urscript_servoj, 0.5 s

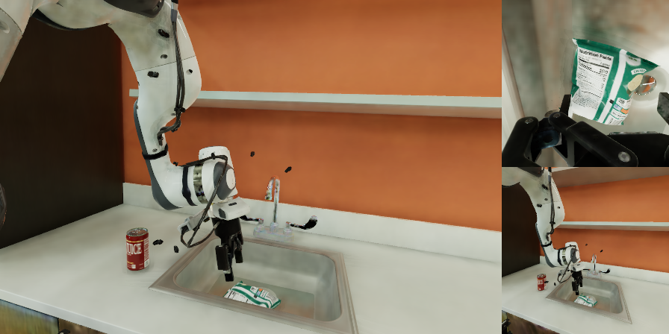R joints -8 22 -7 -133 -26 157 93, 506 -164 121, 0 -23 -97, 100 6 -1, 88. Camera -83 -357 516, 95 27 -16, 28 -96 5
servoj([-0.1466, 0.3859, -0.1294, -2.3182, -0.4522, 2.7334, 1.6261])
rq_move(0)

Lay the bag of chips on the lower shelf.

servoj([-0.1275, 0.4079, -0.1481, -2.2918, -0.4650, 2.7298, 1.6582])
